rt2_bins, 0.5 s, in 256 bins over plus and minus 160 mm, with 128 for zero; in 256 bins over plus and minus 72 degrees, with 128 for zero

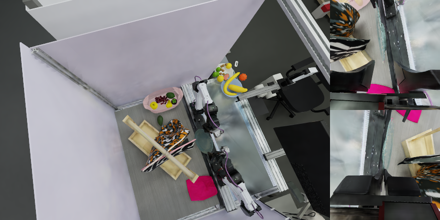R 33 -88 231, 8 67 -73, 96 14 23, 3. L 41 81 215, 4 -79 -62, -95 17 -28, 60. Camera 389 -95 1432, -7 -22 -97, -95 30 0

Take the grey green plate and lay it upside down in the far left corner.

0 128 128 128 128 128 128 255 129 119 121 128 128 129 77
